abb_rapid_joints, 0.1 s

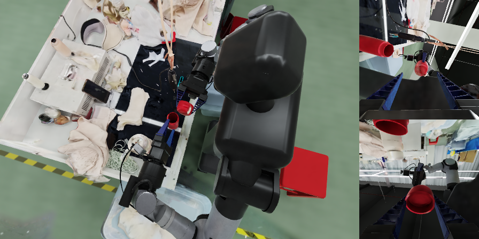R joints 2 -64 29 -135 -152 31 -20, 210 -1 295, 17 99 0, -99 17 0, 64. L joints -3 49 6 -120 127 75 57, 245 87 296, 1 -99 -16, 22 -16 96, 95. Camera 171 211 962, 7 -24 -97, -96 -28 0
T_ROB_R: MoveAbsJ [2.0,-64.1,28.9,-135.3,-151.6,31.1,-20.1], vmax, fine, tool0;
T_ROB_R: g_MoveTo 64.3;
T_ROB_L: MoveAbsJ [-2.8,48.8,6.1,-120.2,127.2,75.1,56.8], vmax, fine, tool0;
T_ROB_L: g_MoveTo 95.1;

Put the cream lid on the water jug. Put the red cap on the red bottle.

T_ROB_R: g_MoveTo 24.3;
T_ROB_L: MoveAbsJ [-6.9,41.8,1.9,-114.0,129.0,82.7,71.2], vmax, fine, tool0;
T_ROB_L: g_MoveTo 94.9;
